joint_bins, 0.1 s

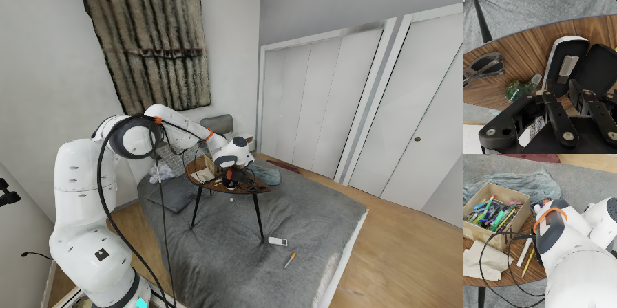R joints -2 19 -16 -114 41 143 -54, 662 -157 81, 41 21 -89, -16 97 16, 27. Camera -80 -462 614, 83 38 -41, 41 -91 -1

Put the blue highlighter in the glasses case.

127 129 127 134 118 123 121 80
